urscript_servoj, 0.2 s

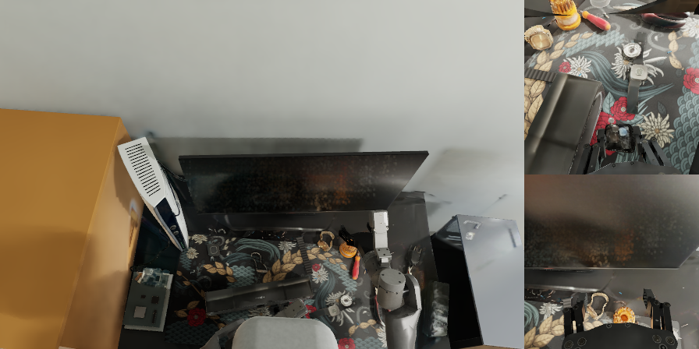R joints -9 20 -2 -126 30 61 -10, 460 -209 224, 80 16 -58, 18 -98 -2, 72. L joints 11 30 54 -118 -12 40 5, 232 -59 56, 42 -60 -68, -82 -57 0, 36. Camera 48 51 1325, 45 2 -89, 8 -100 2
servoj([-0.1500, 0.3453, -0.0369, -2.2007, 0.5212, 1.0672, -0.1819]) # right
rq_move(0) # right
servoj([0.1834, 0.5227, 0.9485, -2.0589, -0.2097, 0.7015, 0.0907]) # left
rq_move(130) # left

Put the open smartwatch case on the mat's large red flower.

servoj([0.2126, 0.4813, 0.9491, -1.9713, -0.1990, 0.6380, 0.1418]) # left
rq_move(177) # left
